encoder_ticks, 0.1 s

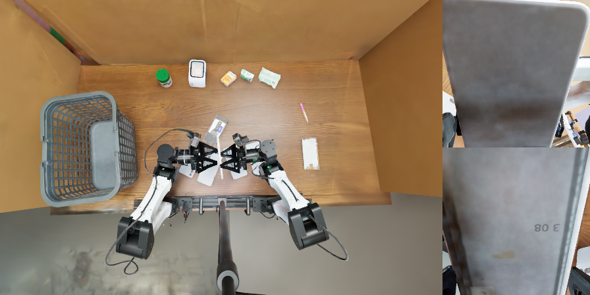R joints 19 78 28 39 -78 42, 207 -2 239, -12 99 -3, 60 5 -80, 81. L joints -12 70 26 38 76 -50, 218 33 258, 2 -100 -2, -59 -3 81, 95. Camera 141 1 1019, 15 0 -99, 0 -100 0
2268,2933,2363,2495,1166,2526,81,1912,2842,2345,2479,2912,1483,95

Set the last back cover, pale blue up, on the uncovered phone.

2268,2933,2363,2495,1166,2526,77,1892,2838,2346,2475,2859,1498,95
